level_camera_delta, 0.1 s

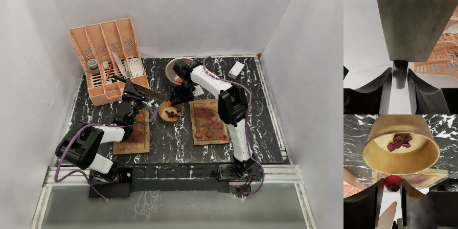R 5 863 546, -22 97 -8, 27 -2 -96, 26. L -204 743 574, 12 -4 99, -30 95 8, 22. Camera 971, -1 88 48, 100 1 0

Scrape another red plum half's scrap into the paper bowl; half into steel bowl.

R499498500500500501498 L500500500500500500478
